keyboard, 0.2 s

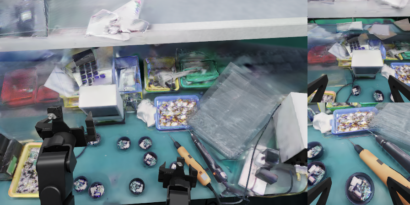R 92 863 263, 8 56 82, 99 0 -10, 92. L -236 566 316, -7 35 94, 100 1 7, 99. Camera 940, 0 84 54, 100 0 0

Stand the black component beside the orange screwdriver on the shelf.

R> d3 f18 w4 x1
